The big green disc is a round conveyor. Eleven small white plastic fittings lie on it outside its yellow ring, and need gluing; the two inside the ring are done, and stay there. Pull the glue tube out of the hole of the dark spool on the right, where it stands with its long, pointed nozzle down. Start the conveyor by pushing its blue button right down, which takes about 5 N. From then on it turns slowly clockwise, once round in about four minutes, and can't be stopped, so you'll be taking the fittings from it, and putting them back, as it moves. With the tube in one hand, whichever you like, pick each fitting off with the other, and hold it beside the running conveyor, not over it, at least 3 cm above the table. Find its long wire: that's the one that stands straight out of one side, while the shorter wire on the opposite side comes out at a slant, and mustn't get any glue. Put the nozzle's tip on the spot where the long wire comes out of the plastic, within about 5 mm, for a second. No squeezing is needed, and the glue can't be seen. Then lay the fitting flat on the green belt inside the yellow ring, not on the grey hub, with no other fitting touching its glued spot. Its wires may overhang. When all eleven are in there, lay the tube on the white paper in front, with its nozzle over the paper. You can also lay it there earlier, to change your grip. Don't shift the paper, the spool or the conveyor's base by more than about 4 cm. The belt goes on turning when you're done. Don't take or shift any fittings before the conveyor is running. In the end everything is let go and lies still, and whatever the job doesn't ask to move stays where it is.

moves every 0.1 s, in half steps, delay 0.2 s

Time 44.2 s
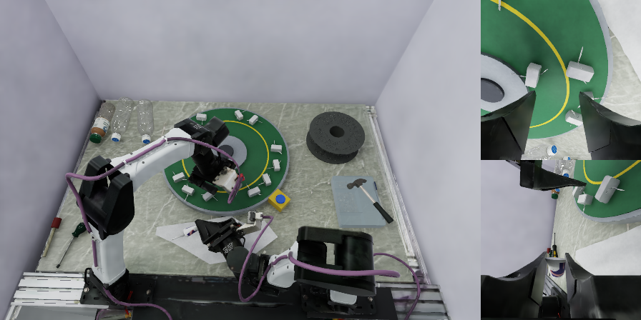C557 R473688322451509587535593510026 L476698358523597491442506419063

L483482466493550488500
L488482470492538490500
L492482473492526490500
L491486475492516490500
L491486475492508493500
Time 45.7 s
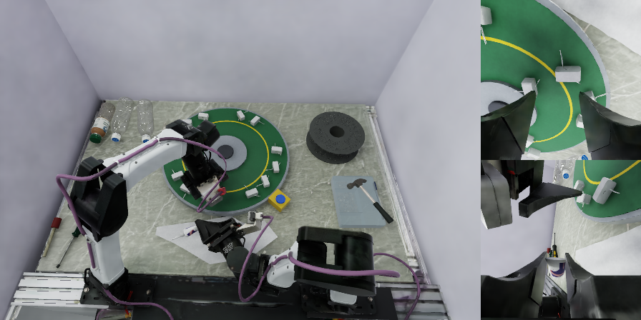C557 R473688322451509587535593510026 L473698354525595481419510443063

L499506498
L500506500
L500506500
L500506500
L501504502
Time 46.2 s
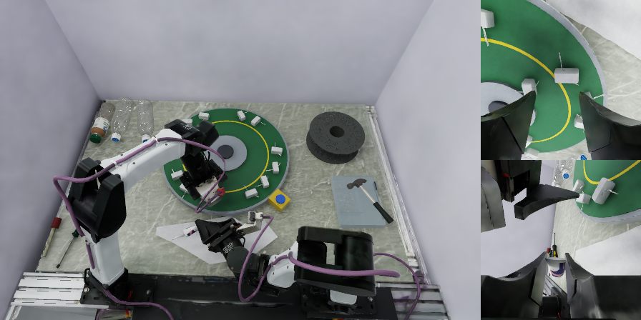C557 R473688322451509587535593510026 L473697353525595480419510443063

L501504502
hold
L501502502
L501502502
hold
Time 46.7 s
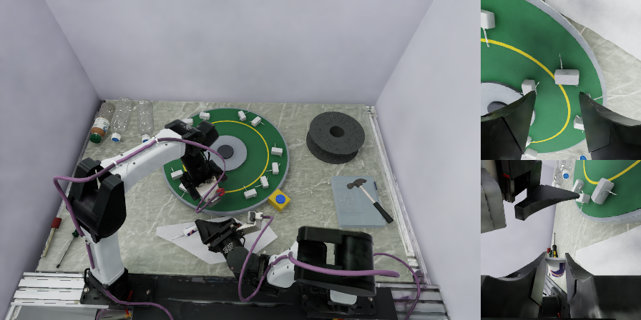C557 R473688322451509587535593510026 L473697353525595480419509443063

hold
hold
hold
hold
hold
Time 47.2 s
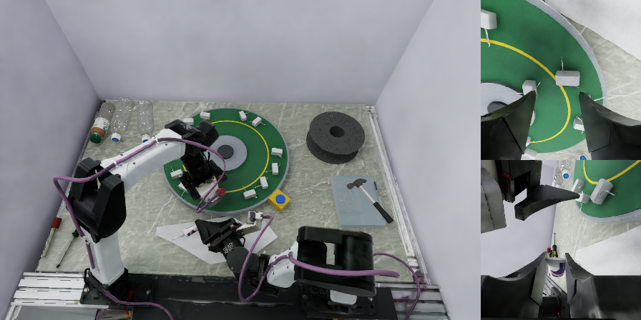C557 R473688322451509587535593510026 L473697353525595480419509443063

hold
hold
hold
hold
hold
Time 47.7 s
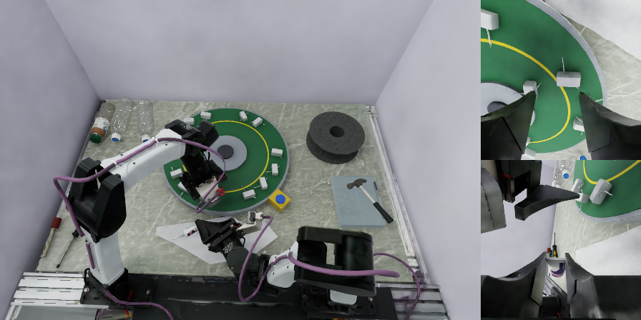C557 R473688322451509587535593510026 L473697353525595480419509443063

hold
hold
hold
hold
hold
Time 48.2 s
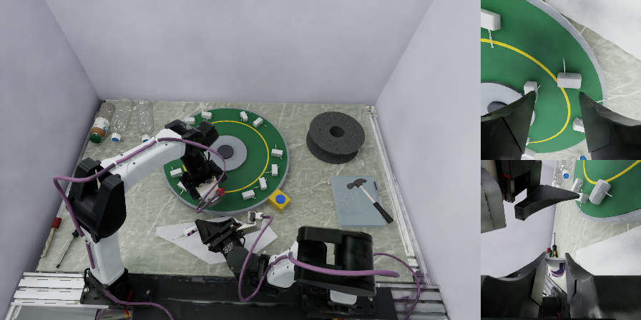C557 R473688322451509587535593510026 L473697353525595480419509443063

hold
hold
hold
hold
hold
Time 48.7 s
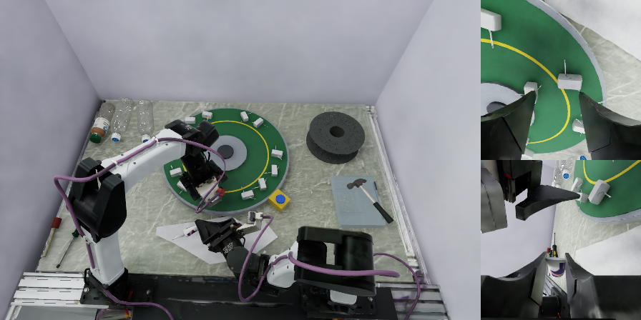C557 R473688322451509587535593510026 L473697353525595480419509443063

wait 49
L501500502498498501500
L499500503499496503500
L495496507500482504500
L487494509500468509500
L480490518501454513500
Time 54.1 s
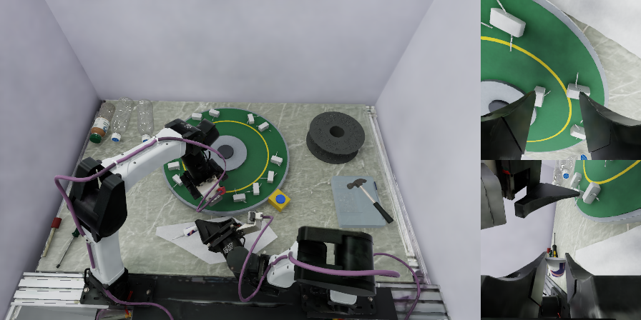C557 R473688322451509587535593510026 L473697353525595481419509442063

L478486526503446514500
L475486530503442514500
L469492531502440512500
L466496533502438512500
L466496537504436511500
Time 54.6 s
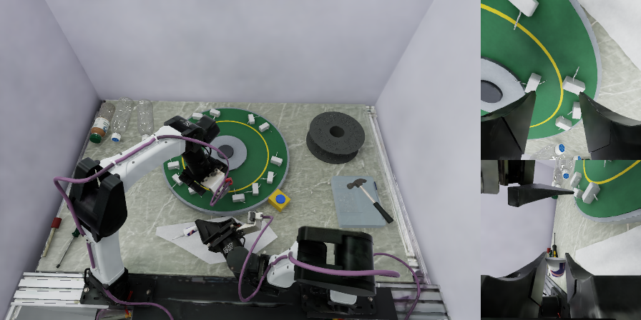C557 R473688322451509587535593510026 L471695356523597487436505423063

L468494541508436510500
L469494540508436507500
L469496540507436505500
L469496542509436504500
L472494545511436503500
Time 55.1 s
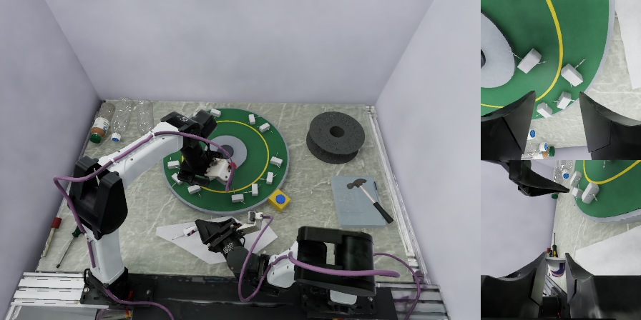C557 R473688322451509587535593510026 L466694360519598496467503406063

L472496545511436503500
L472496545512436500500
L472498545512436500500
L471498546512436498500
L473498547512436498500
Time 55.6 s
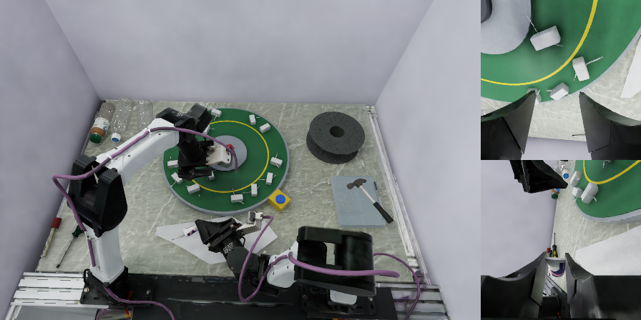C557 R473688322451509587535593510026 L462693365516599505499505400063

L473498547513436495500
L474498548515436494500
L472498549517438493500
L472498549518438492500
L472500549518438490500
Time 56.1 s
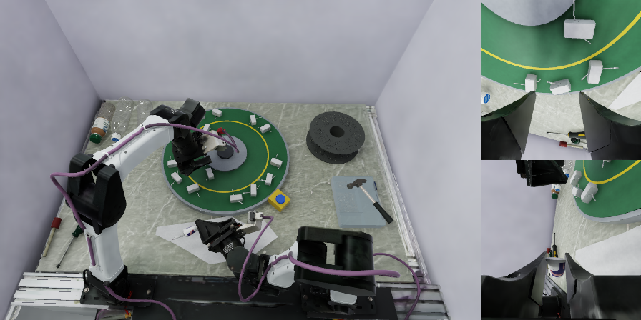C557 R473688322451509587535593510026 L456693371513598515538509408063

L473502547518438490500
L472506545517438489500
L471508543517438489500
L469512542517438489500
L469510542518438488500
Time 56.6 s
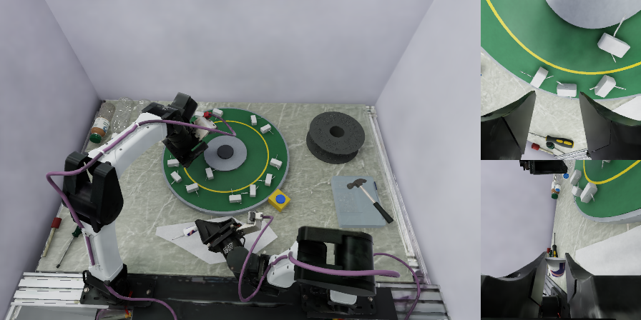C557 R473688322451509587535593510026 L453693377511596525565512425063

L470510544519438485500
L470508544521438484500
L469504547523440483500
L469502547523442483500
L477496540520456487500
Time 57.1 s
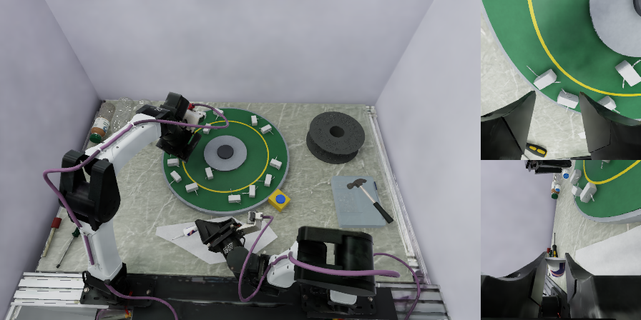C557 R473688322451509587535593510026 L448696382507594534589509456063

L479492537520460487500
L482492533521464488500
L481494531519466489500
L478490530519470489500
L479484532521466488500
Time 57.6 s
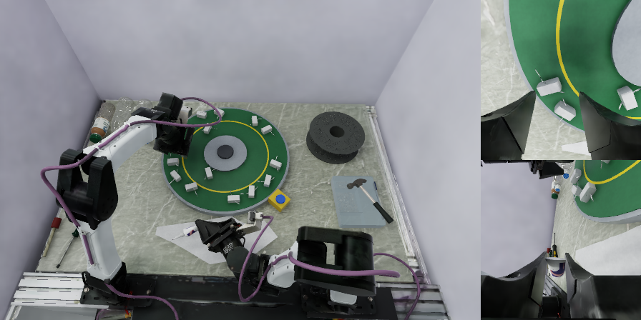C557 R473688322451509586535593510026 L446698386505591540598504480063

L479486532523464487500
L482484526522470490500
L486480524519478494500
L487472523519486497500
L487468523520490498500
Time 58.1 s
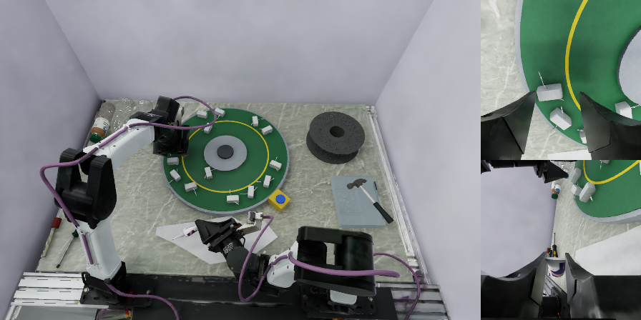C557 R473688322451509586535593510026 L444701388503590543600498497063

L488468520518494499500
L487470518516494500500
L488472516513496499500
L491478512512496500500
L494492506
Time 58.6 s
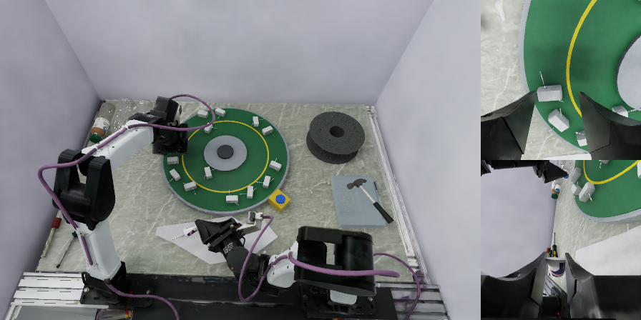C557 R473688322451509586535593510026 L443699390502588548600497500063

hold
L501508497
L501506497
L503506496
L503506496
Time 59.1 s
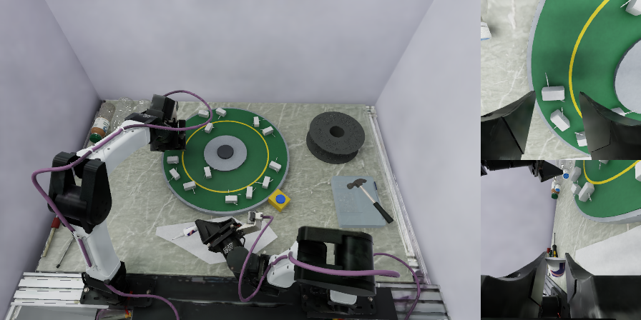C557 R473688322451509586535593510026 L442697391501585552600497502063

L501506497
L501506497
L501506497
L501506497
L501506497
